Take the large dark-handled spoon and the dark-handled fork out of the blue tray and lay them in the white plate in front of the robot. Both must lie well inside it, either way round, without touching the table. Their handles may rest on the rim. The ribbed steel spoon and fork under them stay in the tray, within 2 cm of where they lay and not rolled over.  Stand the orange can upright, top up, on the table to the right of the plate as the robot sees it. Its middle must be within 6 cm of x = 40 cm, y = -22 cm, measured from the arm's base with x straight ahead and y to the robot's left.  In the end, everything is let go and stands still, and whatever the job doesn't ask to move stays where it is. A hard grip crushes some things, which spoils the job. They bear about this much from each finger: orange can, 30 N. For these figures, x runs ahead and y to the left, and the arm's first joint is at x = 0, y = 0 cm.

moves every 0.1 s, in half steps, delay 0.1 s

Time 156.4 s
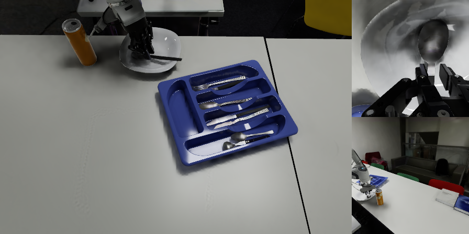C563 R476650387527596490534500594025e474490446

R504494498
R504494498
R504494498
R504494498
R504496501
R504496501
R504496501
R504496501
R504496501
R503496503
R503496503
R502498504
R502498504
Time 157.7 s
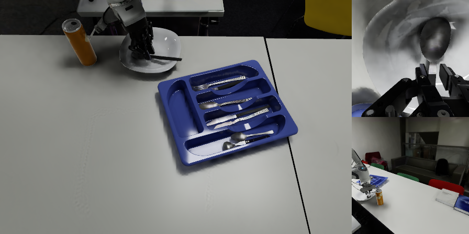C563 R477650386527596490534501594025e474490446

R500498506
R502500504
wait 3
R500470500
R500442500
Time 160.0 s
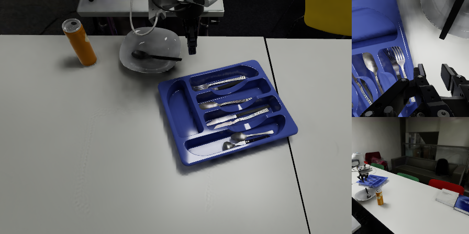C563 R512627371511599493492508599030e483485459

R584522439501472517500
R585528437501472517500
R564530445502478513500
R556538448502488510500
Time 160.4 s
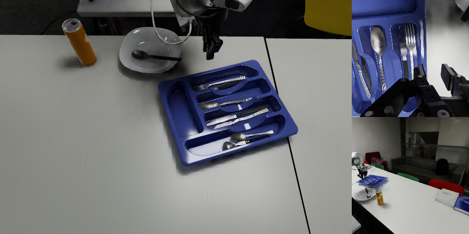C563 R524627366505600493477508597030e486488453

R543540450503494506500
R539540452503498506500
R535538456
R530538462
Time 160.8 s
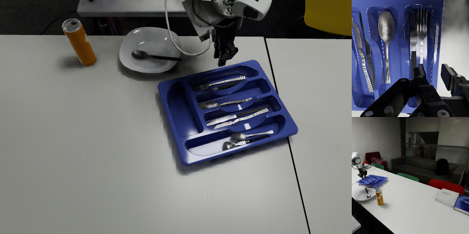C563 R532629362504600493472507596030e489491448

R523538467
R517536470
R513534471
R510532471
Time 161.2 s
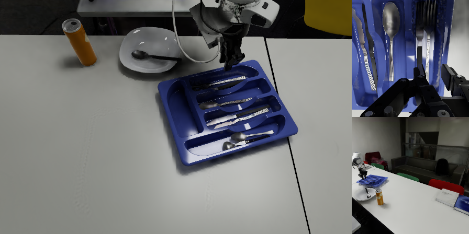C563 R536632360504600494472507596030e491493444

R510532471
R509532473
R506528476
R502526477
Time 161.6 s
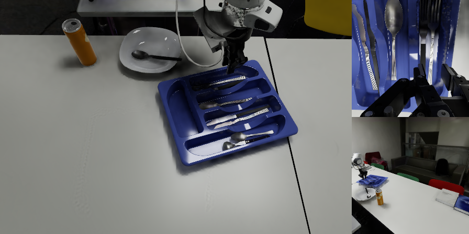C563 R538633359504600494472507596030e492495442

R498522479
R496522480
R495520482
R495520482
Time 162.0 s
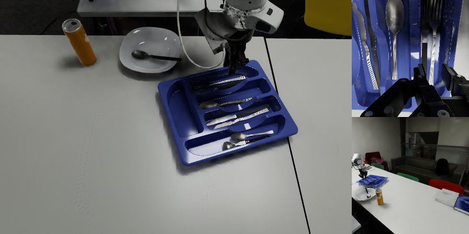C563 R538634358504600494472507596030e492495441

R497520483
R500516489
R501508493
hold
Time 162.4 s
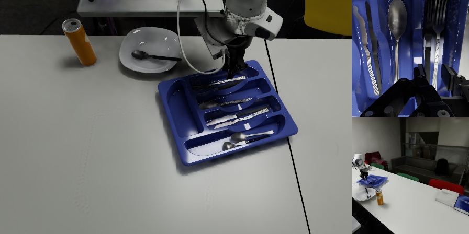C563 R538637356502600494472506596030e493497439

R500496500
R499494501
R499496504
R499496504
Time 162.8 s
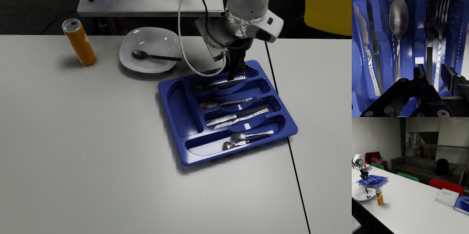C563 R538637355502600495472506596030e493498438

R497496506
R497496506
R496496504
R496496504
R496496504
R473500508500500500533
R449504510500500500533
R427510511500500500530
R417514510500498500521
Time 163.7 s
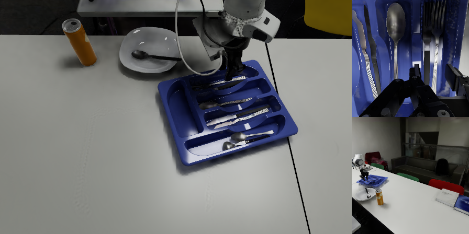C563 R535637356501600495474505596045e493497439

R435512505500496497513
R445514504500494497505
R456514503503494497500
R462514503503494497500
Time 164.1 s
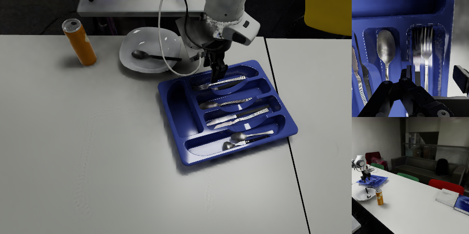C563 R524639358499600497475503597062e489496439

R469512501503494497500
R475512501503494497500
R480512501503494497500
R483514501503494497500
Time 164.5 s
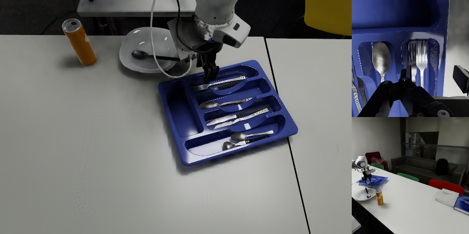C563 R519641358499600499474501597063e488496438

R483514501504494496500
R482516499506496497500
R482516499506496497500
R487516499504496496500
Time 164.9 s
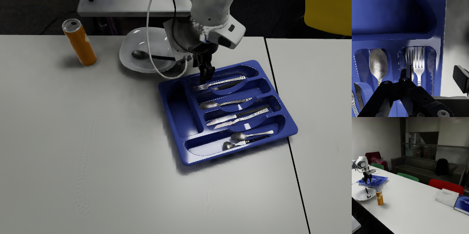C563 R516641359498600500474500597063e487496438

R494514497503496497500
R500514497501496496500
R503514497501496496500
R503512497501494496500
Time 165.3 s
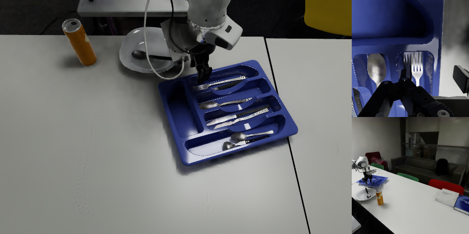C563 R515642359498600501474499597063e487496438

R503512497501494496500
R504512496501496496500
R503508494
R505506491
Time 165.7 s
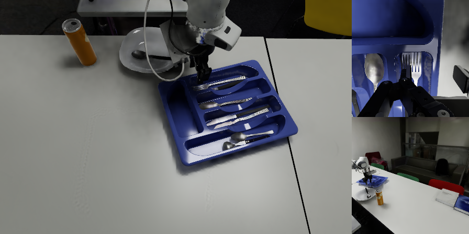C563 R514643360498600502472498596063e487497438

R505502491
R507500493
R507498495
R506498497
